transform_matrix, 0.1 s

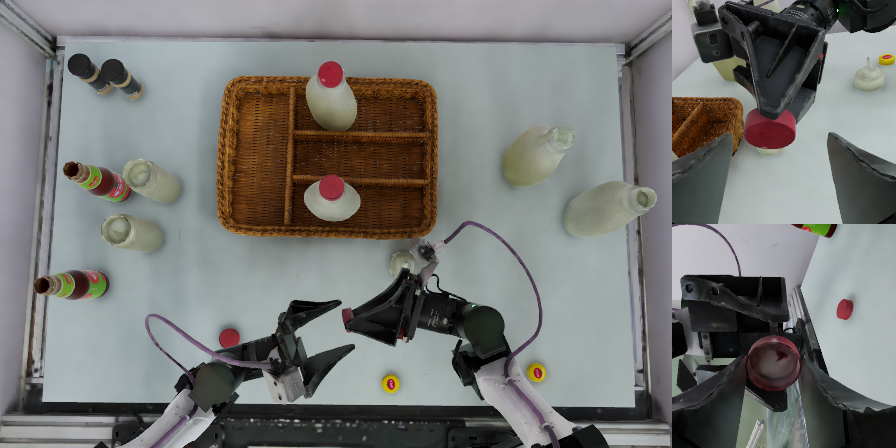R 244 -30 168, 20 98 0, 29 -6 -95, 37. L 228 -7 167, 28 -95 12, -92 -30 -25, 69. Camera 302 1 1008, 11 0 -99, 1 -100 0
right matrix: 0.934 0.292 0.204 0.244 -0.195 -0.059 0.979 -0.030 0.298 -0.955 0.002 0.168; gripper: 0.037
left matrix: -0.273 -0.921 0.279 0.228 0.037 -0.300 -0.953 -0.007 0.961 -0.250 0.116 0.167; gripper: 0.069

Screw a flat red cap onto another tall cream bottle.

right matrix: 0.934 0.292 0.204 0.244 -0.196 -0.059 0.979 -0.030 0.298 -0.954 0.002 0.168; gripper: 0.026
left matrix: -0.290 -0.915 0.279 0.234 0.036 -0.302 -0.953 -0.012 0.956 -0.267 0.120 0.172; gripper: 0.070
